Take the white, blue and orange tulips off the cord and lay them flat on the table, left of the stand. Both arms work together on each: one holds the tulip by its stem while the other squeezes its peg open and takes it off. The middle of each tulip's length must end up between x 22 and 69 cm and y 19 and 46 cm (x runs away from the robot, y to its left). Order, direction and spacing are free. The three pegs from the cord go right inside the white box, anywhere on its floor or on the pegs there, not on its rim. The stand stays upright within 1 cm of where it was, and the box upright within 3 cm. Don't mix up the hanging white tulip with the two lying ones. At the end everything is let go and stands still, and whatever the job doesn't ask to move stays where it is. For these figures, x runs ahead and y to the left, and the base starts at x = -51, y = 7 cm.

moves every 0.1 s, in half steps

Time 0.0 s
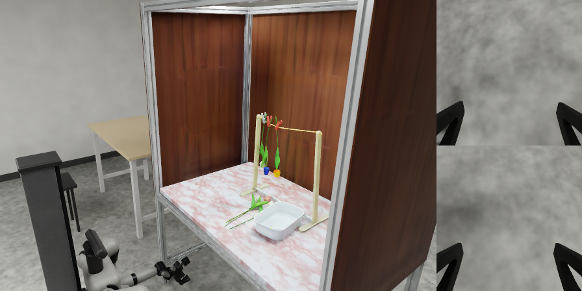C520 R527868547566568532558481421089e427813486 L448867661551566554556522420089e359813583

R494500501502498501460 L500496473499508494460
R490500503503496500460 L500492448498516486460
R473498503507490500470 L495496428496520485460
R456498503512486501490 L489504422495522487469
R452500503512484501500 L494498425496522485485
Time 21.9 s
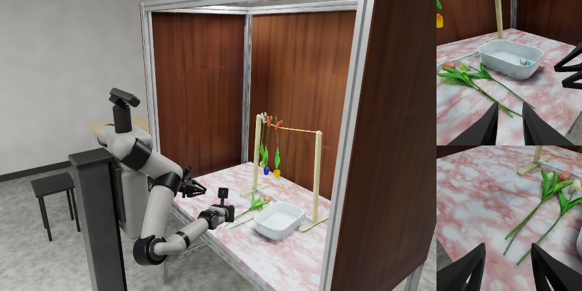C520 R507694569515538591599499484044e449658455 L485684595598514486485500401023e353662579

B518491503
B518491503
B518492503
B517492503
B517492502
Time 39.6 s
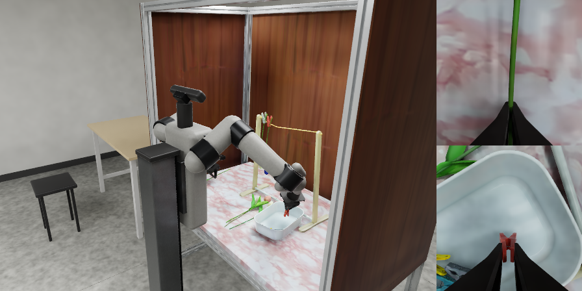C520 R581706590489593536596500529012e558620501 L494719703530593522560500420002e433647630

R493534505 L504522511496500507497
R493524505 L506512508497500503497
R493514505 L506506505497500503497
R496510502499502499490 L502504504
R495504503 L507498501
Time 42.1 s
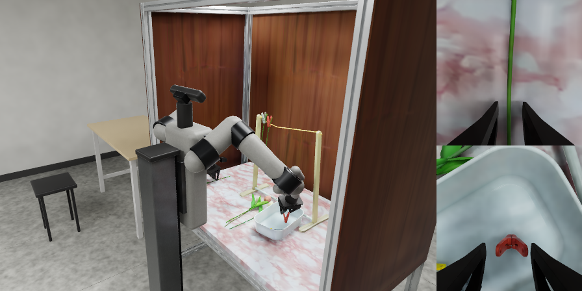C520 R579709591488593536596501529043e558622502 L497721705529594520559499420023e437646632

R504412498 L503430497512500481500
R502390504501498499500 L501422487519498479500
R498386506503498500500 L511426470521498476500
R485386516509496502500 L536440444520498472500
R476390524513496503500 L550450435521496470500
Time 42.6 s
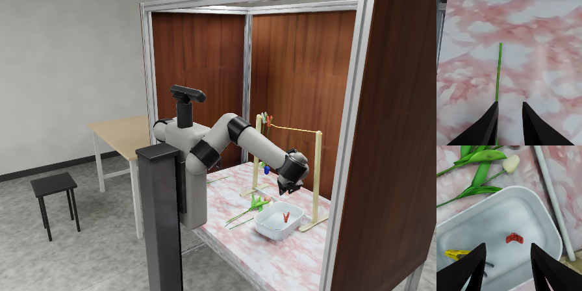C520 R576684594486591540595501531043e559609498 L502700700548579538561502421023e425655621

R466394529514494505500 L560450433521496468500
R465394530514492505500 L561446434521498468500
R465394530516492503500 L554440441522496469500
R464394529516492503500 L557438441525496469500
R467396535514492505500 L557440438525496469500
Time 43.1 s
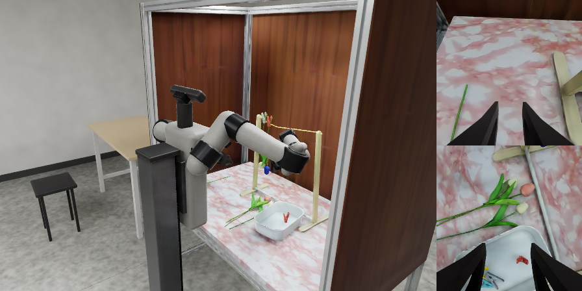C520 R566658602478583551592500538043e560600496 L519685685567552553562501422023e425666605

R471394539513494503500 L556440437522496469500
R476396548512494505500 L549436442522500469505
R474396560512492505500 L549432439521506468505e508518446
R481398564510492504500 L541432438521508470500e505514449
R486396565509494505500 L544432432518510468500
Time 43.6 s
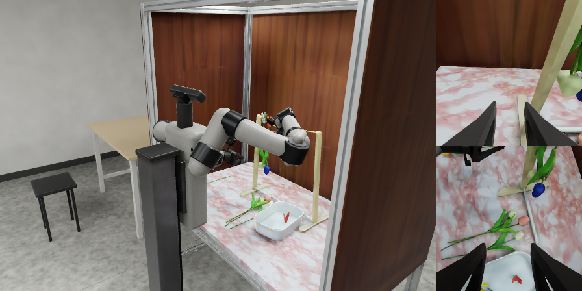C520 R562634615473577557590500543043e561595504 L533669670579520558559499419027e427671593

R484396566510494506500e509490562 L543430434521510468500
R483396565512492505500e508488563 L543430436521510468500
R486402565510492504500 L543430436519512469500
R494404567509492502500 L542430441521510470500
R512412574506490502500 L542426452518508473500e534506482
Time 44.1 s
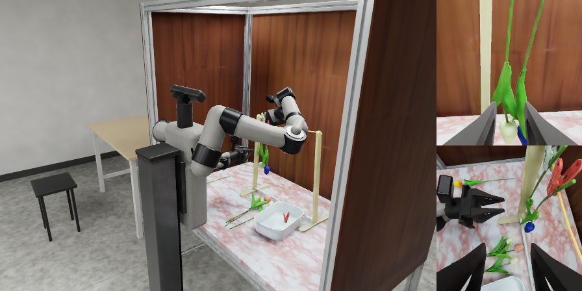C520 R561611631466571561588501548043e562591519 L545651652586487549549499413027e429672589

R525420581503486500500 L542414465517506472500e546506487
R526440571501488499500 L533414481513504477500
R515454559501488499500 L526430491509502484500
R510466543501490499500 L517448499506500490500
R511474533500494500500 L514458499504500493500
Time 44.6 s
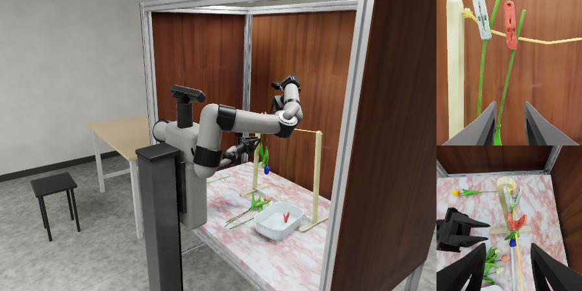C520 R568599645461571559583500555043e558583536 L552634648584468544546500411027e437673589

R506482521 L507472501501500496500e522500490
R501486514 L506480502501500496500e519502485
R499490507 L501490501
R500492503
R499492501 L499504501
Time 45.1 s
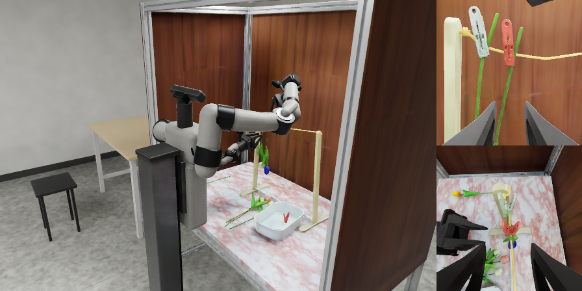C520 R569598647460571558583501556043e557581540 L554630648583465543546500411027e441673589

R499492501 L499504501
R499494501 L499504501
R499494501
R501494501
R501494501
R500496500
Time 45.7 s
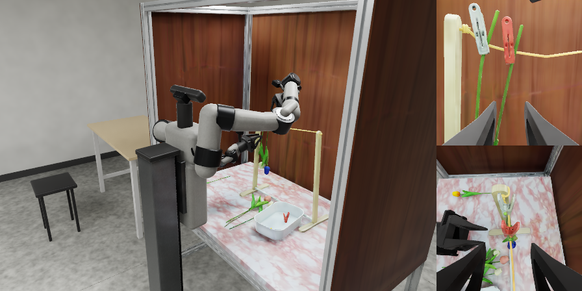C520 R569598648460571558583501556043e557582540 L553631648583466543546500411027e441673589

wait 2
R496508504 L505500507506496505500
R491520510500506500500 L511500512512492508500
R483534519500510500500 L521500521522490511500
R477544523500512503500 L527494529529488512500
R477548523499510501500 L533490529522492509500e537490522
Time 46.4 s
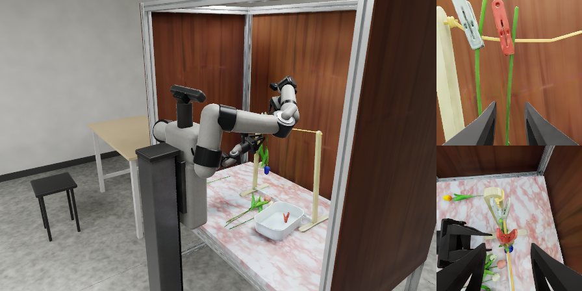C520 R567603652466570562587498550043e557585541 L558634652583467544551517416027e444672593

R477546523499508501500 L534490528512494505500e543492512
R480534522 L537488522
R481526521 L537486519
R488518513 L526484513
R496514507 L516484509
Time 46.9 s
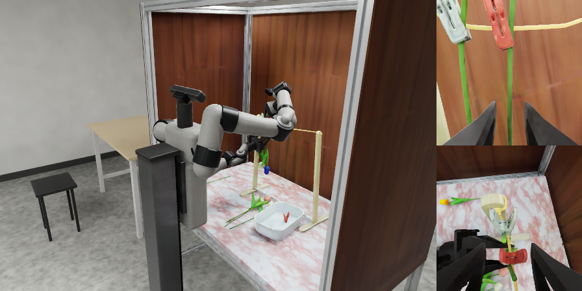C520 R562609656466570563588499548043e557589544 L566634657583468545553520417027e452671595

R500510503 L506486505e514498493
R501506501 L503488503e511498491
R500504500 L499490501
R501504499 L497494500
R501504499 L497494500
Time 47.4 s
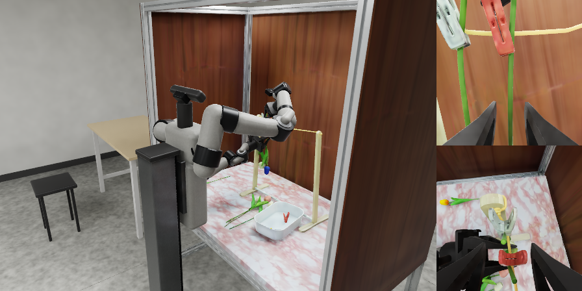C520 R562610656466570563588499548043e557590544 L567633657583467545553521418027e454671594

R501504499 L497492500
R501504499 L499494501
L500496500
L500494500
L500496500
L500496500
L500496500
L500496500
L500496500
L500496500
hold
L500496500
L500496500
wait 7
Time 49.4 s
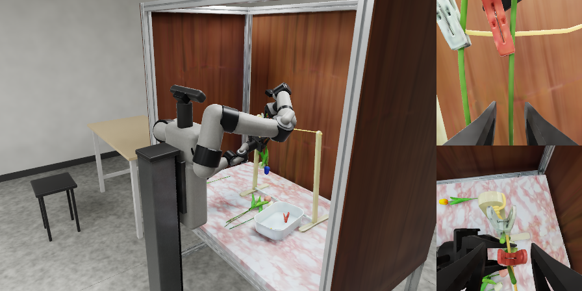C520 R563611656466570563588500548043e557590544 L566633658583467545553521418027e454671594

L500496500500500500473
L500496500500500500473
L500498500500500500486
hold
hold
hold
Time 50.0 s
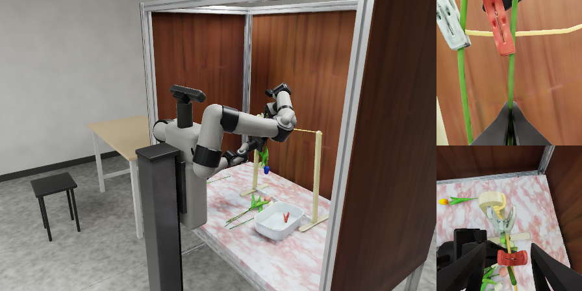C520 R563611656466570563588500548043e557590544 L566633658583467545553521418002e454671594

R500496500500500500460
R500496500500500500460
R500498500499500501470
R500498500499500501489
R500498500500500500489
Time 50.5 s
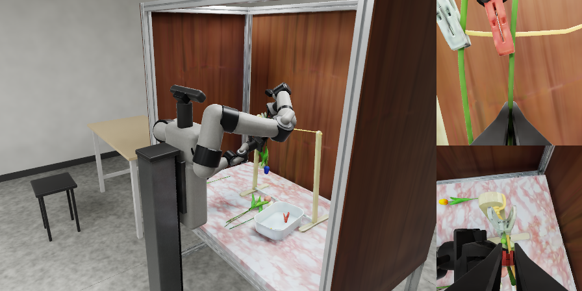C520 R563611657466570563588499548012e557589544 L566633658583467545553521418002e454671594

R500498500500500500489
R501480501
R502464504
R500442506
R496426507
R498426506
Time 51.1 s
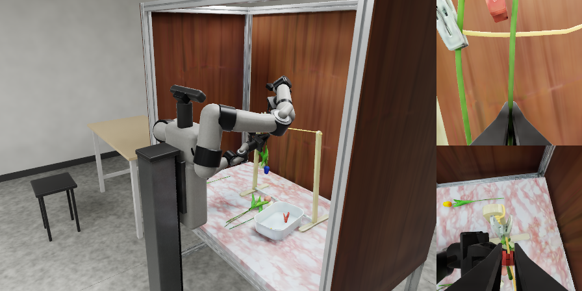C520 R563602657466570562588500548012e555584546 L566633658583467545553521418002e454671594

R496436504
R497464503 L500496500
R499484501 Le505500491
R499492501 Le505500491
R499494501
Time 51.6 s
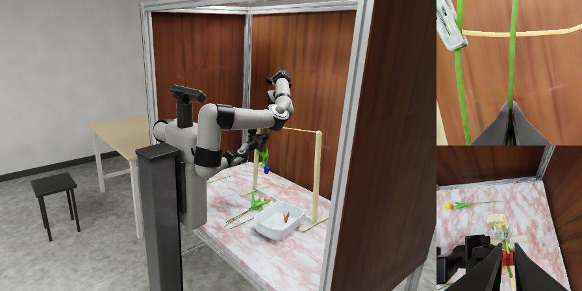C520 R563596657466571562588500548012e553580547 L567633658583467545553521418002e454671594

R500494500
R500494500
R499494501
R499494501 L500496500
R499496501 L500494500
L500496500
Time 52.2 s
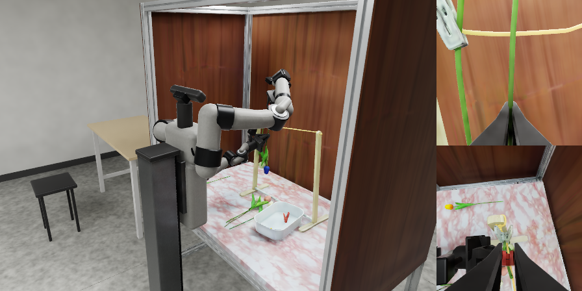C520 R562596658466570562588500548012e553580547 L567633658583467545553521418002e454671593

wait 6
R498498496 L500498494494502495497
R497496492 L501498487490502491497
R482496468 L490502472484502485497
R474498445 L480504459478502483497
R473508422 L452512452484500488497
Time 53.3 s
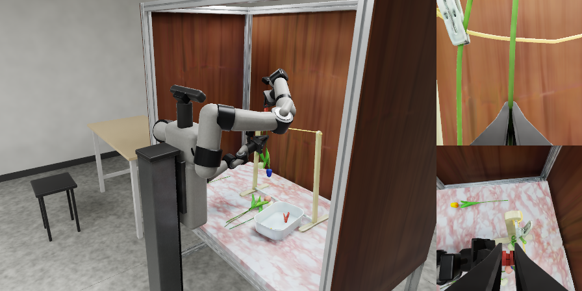C520 R557595651466570562587499549012e556582541 L563633652580464547553507416002e452672587

R476516409 L429518448491500495497e436514433
R486536407497502500490 L421536475490498505497e428510439
R496548411494504500490 L428554497487500515497
R511568421493506499490 L433564540482498524497
R517578430491506498490 L439564563477498525497
